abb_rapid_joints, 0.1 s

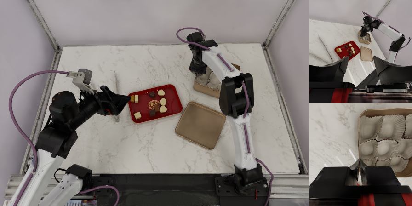R joints 17 139 125 -56 18 39, 516 -176 56, 41 -18 -89, -42 -91 0, 4. L joints -19 40 45 -16 17 -28, 238 151 299, 79 -59 -19, -43 -74 52, 87. Camera -169 7 955, 50 3 -86, 0 -100 -3
T_ROB_R: MoveAbsJ [16.6,139.1,125.3,-56.1,18.4,38.8], vmax, fine, tool0;
T_ROB_R: g_MoveTo 3.8;
T_ROB_L: MoveAbsJ [-18.9,40.1,45.0,-16.2,17.3,-27.8], vmax, fine, tool0;
T_ROB_L: g_MoveTo 87.0;

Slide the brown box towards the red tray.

T_ROB_R: MoveAbsJ [18.2,140.4,127.8,-58.2,20.9,40.9], vmax, fine, tool0;
T_ROB_R: g_MoveTo 0.0;
